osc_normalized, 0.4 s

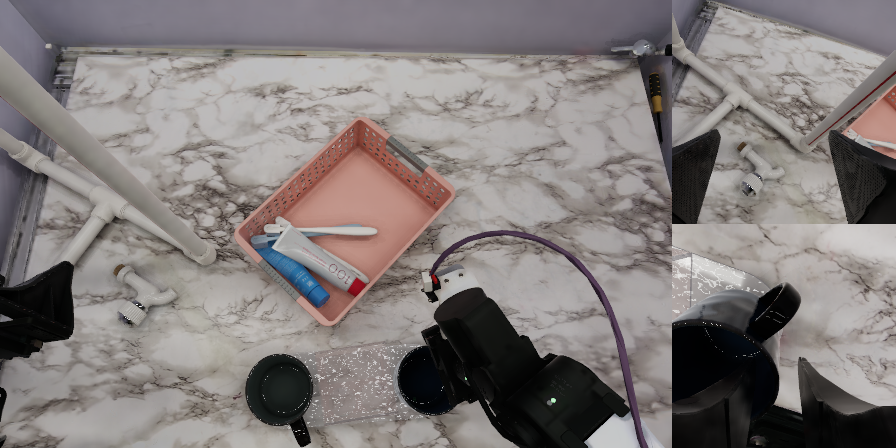R 190 -164 80, 33 16 -93, 43 -91 -1, 33. L 255 335 272, 98 6 -20, 11 -96 27, 86. Camera 148 0 756, 34 1 -94, 2 -100 0

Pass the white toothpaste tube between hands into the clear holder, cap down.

[0.074, 0.079, 0.262, 0.002, -0.026, 0.053, 0.22, 0.000, 0.000, 0.000, 0.000, 0.000, 0.000, -1.00]
